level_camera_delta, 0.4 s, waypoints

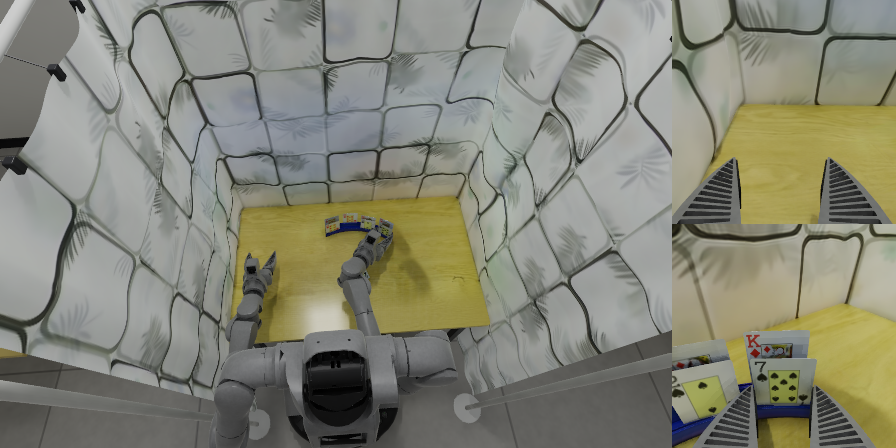R 165 1400 739, 45 50 74, 86 0 -52, 59. L -325 1346 621, -6 50 86, 100 -1 7, 89. Camera 1447, -2 87 49, 100 3 0

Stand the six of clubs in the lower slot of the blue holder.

R500500500500500500515 L500500500500500500501
